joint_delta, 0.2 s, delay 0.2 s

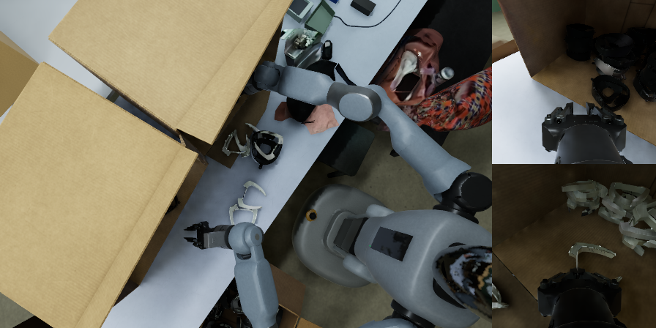R joints -156 -69 71 29 112 -13 -28, 808 -250 28, 58 34 -74, 50 -86 0, 2. L joints -9 -46 47 -96 -115 5 -81, 652 284 148, 64 37 -67, 50 -87 0, 27. Camera 509 59 1258, 6 -9 -99, -89 -45 -1

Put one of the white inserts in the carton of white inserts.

R478487500462501499486531 L500500500500500500500501
